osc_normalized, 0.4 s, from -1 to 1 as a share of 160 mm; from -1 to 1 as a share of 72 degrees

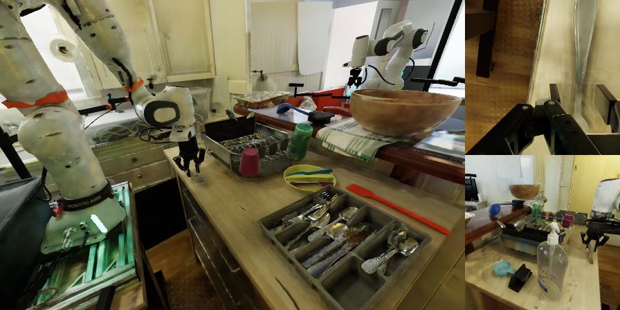R 344 37 27, 0 0 -100, 98 21 0, 36. Camera 181 -646 425, 42 80 -44, 87 -49 -6

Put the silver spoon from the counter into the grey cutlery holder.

[0.002, -0.002, -0.020, 0.002, 0.000, 0.005, 0.99]
